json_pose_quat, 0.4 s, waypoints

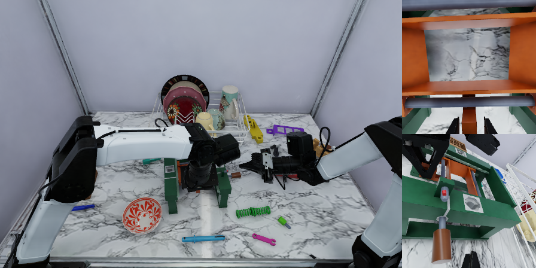R 298 -141 103, 20 93 -30, 88 -4 47, 0. L 231 10 86, 27 3 -96, 13 -99 0, 25. Camera -186 11 652, 77 -1 -64, 0 -100 2
{"right": {"position": [0.298, -0.141, 0.103], "rotation": [0.243, -0.477, -0.650, -0.540], "gripper": 0.000}, "left": {"position": [0.231, 0.010, 0.086], "rotation": [0.007, -0.989, -0.065, -0.136], "gripper": 0.025}}

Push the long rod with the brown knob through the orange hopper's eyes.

{"right": {"position": [0.285, -0.143, 0.090], "rotation": [0.264, -0.488, -0.651, -0.518]}}
